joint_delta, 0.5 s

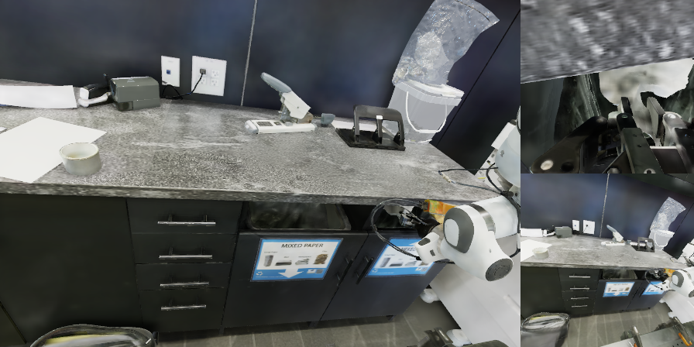R joints -28 61 -9 -99 147 125 24, 635 -367 -120, 92 -11 -38, -15 -98 -9, 21. Camera 49 369 436, 80 -24 -55, -17 -97 17

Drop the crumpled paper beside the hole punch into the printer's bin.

R484532517546495494482559
